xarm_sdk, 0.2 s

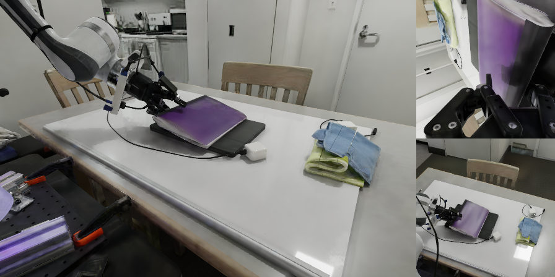R 510 21 71, 43 -75 -50, -5 53 -84, 47. Camera 43 -451 312, 70 55 -46, 61 -79 -1
arm.set_servo_cartesian([510.2, 21.1, 71.3, -120.7, 10.8, -156.8])
arm.set_gripper_position(449)

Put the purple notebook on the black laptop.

arm.set_servo_cartesian([505.4, 51.5, 63.1, -125.5, 11.8, -159.1])
arm.set_gripper_position(450)
